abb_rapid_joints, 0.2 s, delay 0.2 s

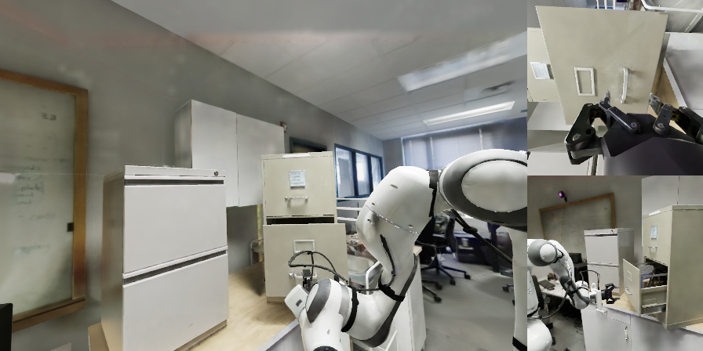R joints -9 -2 19 -150 -121 109 63, 560 -96 216, 72 -69 -2, -3 0 -100, 88. Camera 50 514 591, 77 -64 7, -64 -77 -4
MoveAbsJ [-9.1,-2.1,19.3,-149.9,-121.1,108.9,62.8], vmax, fine, tool0;
g_MoveTo 87.6;

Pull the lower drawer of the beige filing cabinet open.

MoveAbsJ [-8.5,-4.3,20.0,-152.3,-119.1,107.5,63.6], vmax, fine, tool0;
g_MoveTo 87.4;
